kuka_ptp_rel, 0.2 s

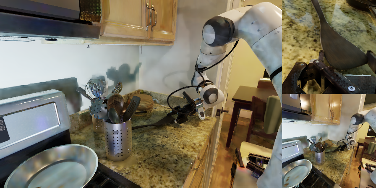R joints -20 41 -26 -121 98 104 15, 522 -247 29, 71 53 -46, 65 -74 16, 75. Camera 146 574 466, 56 -77 -29, -81 -59 1

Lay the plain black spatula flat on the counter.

PTP_REL {A1 -0.06, A2 0.09, A3 0.06, A4 0.16, A5 -0.15, A6 -0.08, A7 -0.07}
GRIP(87.6)
